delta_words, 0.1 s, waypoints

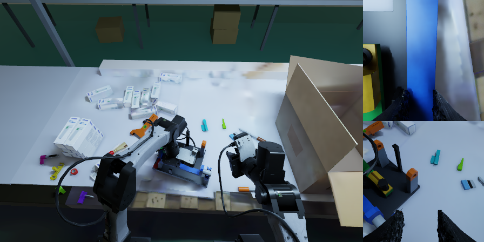R 178 590 325, -27 57 78, 93 -7 37, 33. L -20 758 363, 21 97 -11, -35 -4 -94, 24. Camera 872, -1 78 62, 100 1 0

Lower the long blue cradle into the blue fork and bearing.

R left 1 down 1 near 1 tipaway 0 close 1 L right 15 down 7 away 7 tipaway 2 tipright 2 close 24
